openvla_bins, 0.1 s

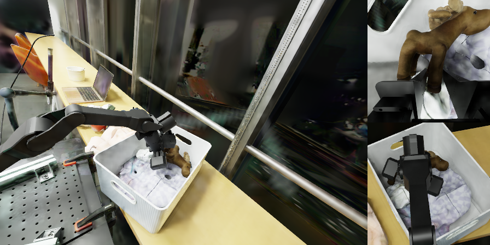R -103 149 676, 13 63 77, 18 75 -64, 27. Camera 545, 22 -85 -48

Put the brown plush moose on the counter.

129 123 125 129 129 128 0
